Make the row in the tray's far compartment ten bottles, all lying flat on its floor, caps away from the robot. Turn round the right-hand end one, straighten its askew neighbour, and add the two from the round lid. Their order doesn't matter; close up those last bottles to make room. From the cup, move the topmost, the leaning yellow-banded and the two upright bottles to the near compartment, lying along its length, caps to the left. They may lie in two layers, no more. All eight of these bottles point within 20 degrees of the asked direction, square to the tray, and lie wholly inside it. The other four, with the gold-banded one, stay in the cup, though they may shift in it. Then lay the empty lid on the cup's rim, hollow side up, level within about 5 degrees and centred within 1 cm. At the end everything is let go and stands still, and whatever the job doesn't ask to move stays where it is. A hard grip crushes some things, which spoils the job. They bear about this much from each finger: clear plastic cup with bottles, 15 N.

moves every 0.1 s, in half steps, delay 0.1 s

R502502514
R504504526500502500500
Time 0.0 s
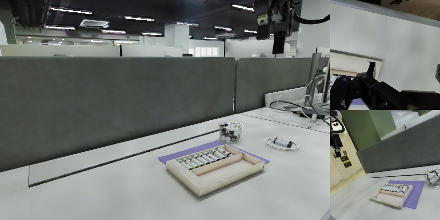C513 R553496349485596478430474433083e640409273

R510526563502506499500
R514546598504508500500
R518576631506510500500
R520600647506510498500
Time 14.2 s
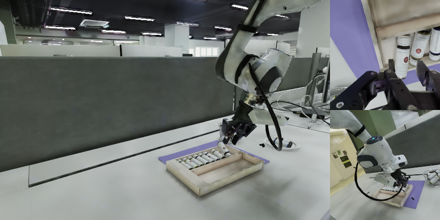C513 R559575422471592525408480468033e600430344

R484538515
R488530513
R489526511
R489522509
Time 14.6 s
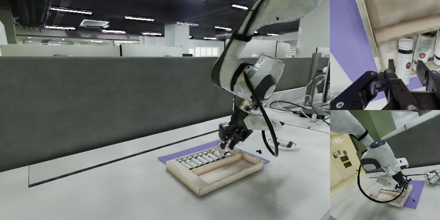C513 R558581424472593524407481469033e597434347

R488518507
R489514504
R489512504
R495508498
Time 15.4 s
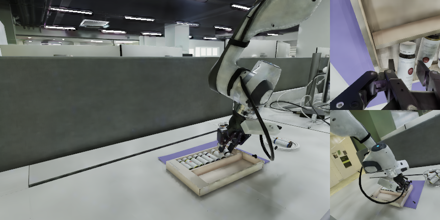C513 R557584424473593525407481469033e597438349

R500498496
R500498496
R500500496
R500500496
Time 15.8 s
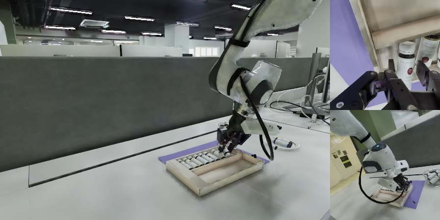C513 R557584424473593525407481470033e597438349

R502500495
R502500495
hold
hold
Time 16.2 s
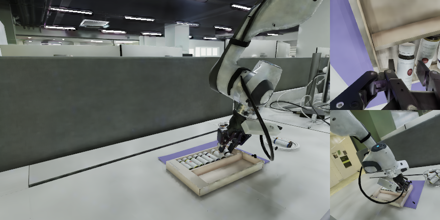C513 R557584424472593525407480470033e598437350

hold
hold
hold
R500498500500500500467
R500498500500500500467
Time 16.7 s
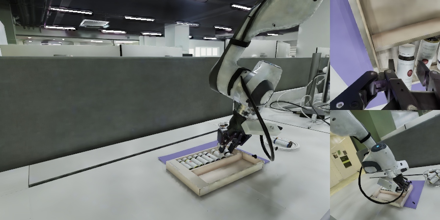C513 R557584423473593524407480470031e598437350

R500498500500500500471
R500498500500500500478
R500498500500500500478
R500498500500500500478
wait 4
R500494500
R501490497
R502474495
R503458492
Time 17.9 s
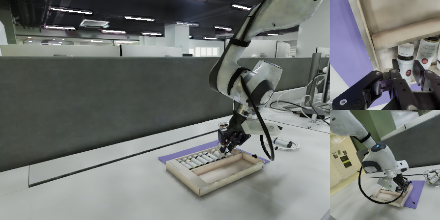C513 R557584423473593525407481469022e598437349

R503440492496506501490
R499426487491512506490
R494432485477542513490
R491442484463568521490
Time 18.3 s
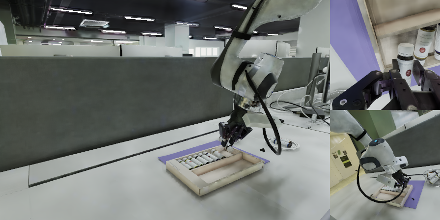C513 R558577424473593525406480473022e597432345

R490466485452594526490
R490486487456582520490
R491502489452592519490
R492506490463572515490
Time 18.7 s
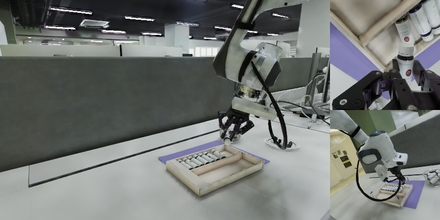C513 R557571423472594519406469516022e594428338

R488510498457584515490
R486508503466568512490
R484512509456586513490
R485514510465568510490
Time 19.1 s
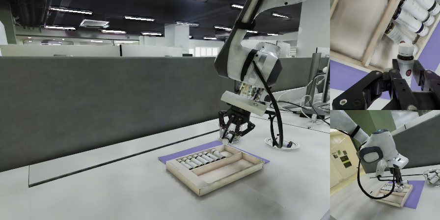C513 R557571421471595512423469556022e592428336

R485520510456584509490
R487520512465566505490
R486524512453590506490
R485526510446602505490
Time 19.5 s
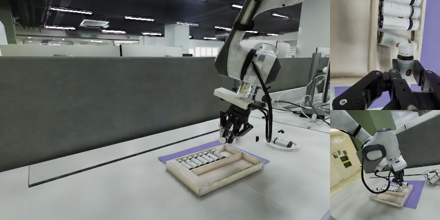C513 R557572421469595506453479586022e590429337

R486522512451590502490
R484524515446602500490
R484526513443608497490
R486522512451590496490
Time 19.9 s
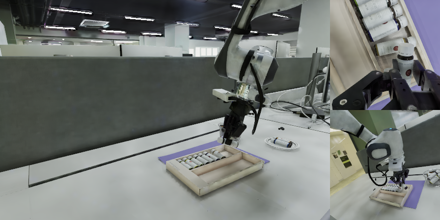C513 R556574421468595498500502600022e587432338

R486524514445600492490
R486524512442608489490
R486526512434620486490
R487524512445600486490
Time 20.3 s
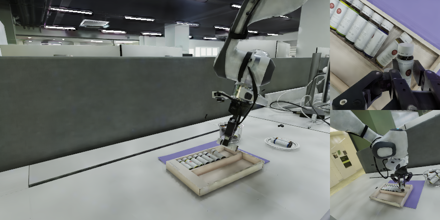C513 R556576421466594490550527582022e584436340

R487520512455578486490
R487516512472546490490
R485510510483526494490
R484506509490512497490
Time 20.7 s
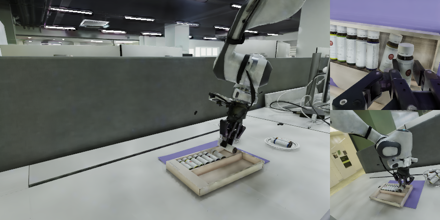C513 R556578422466593484578537550022e582440342

R486504508493504499490
R488502507
R488502507
R490504506
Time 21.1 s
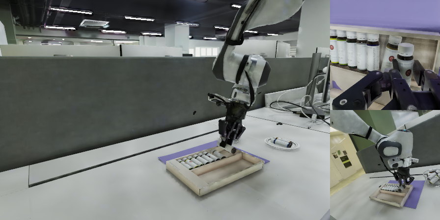C513 R555579422466592483580538547022e582441343

R493504505
R496504501
hold
hold
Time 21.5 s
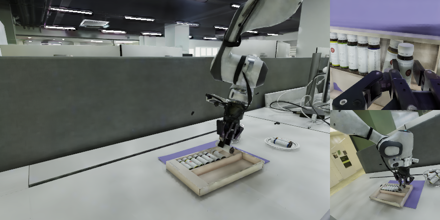C513 R554579423467592482580538546022e581443343

hold
hold
hold
hold
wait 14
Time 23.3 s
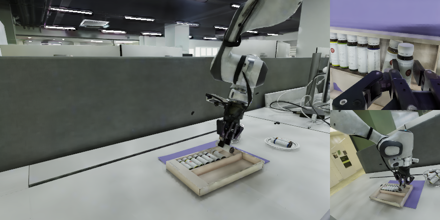C513 R554579423467592482580538546022e581443343

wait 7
R499504503
R499508503
R497516503
R498524505
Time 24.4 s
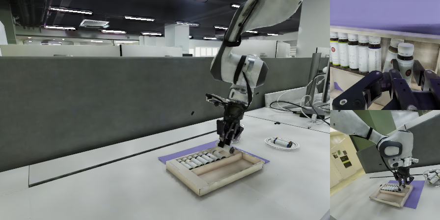C513 R554579422466592481580538546022e581443343

R499530509
R499536513
R500536517
R499534520
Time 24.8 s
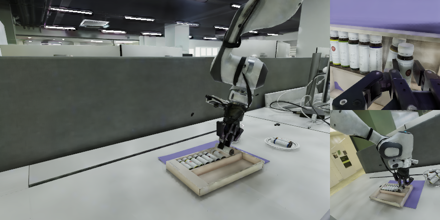C513 R554581421466592480579539546022e581443344

R502528516
R503524514
R503520514506502498490
R503520514506502498490
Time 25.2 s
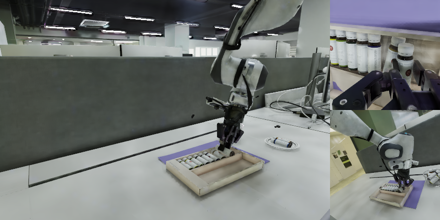C513 R554582421466592480579540546022e581444344

R503520514506502498518
R503520514506502498518
R503520514506502498518
R503520514506502498510
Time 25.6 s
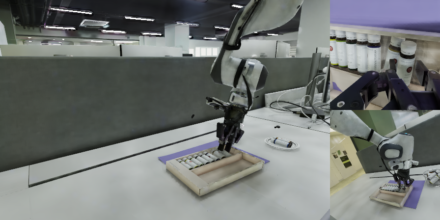C513 R554582421466592480579540546035e580444344

R503518512
R501514508
R500508506
R499502507
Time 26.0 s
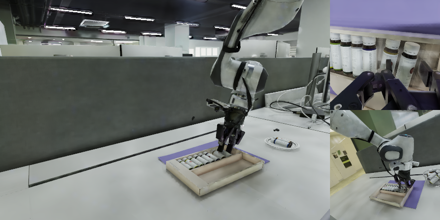C513 R554584422466592482580538546040e580445345

R496498506
R496498506
R497498503
R498500501497500503500
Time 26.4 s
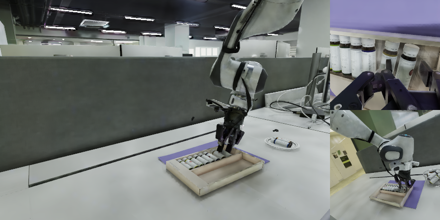C513 R554584422466593483580538546040e580445345

R497500497494500507500
R493498492491500510500
R487496488489500515500
R481494486490498513500
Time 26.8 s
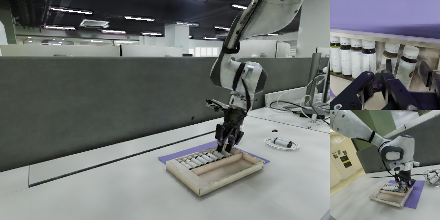C513 R554585423464592482580540546040e580446345

R481494484493498509500
R481494484494498507500
R478494483494498507500
R477494481495498504500
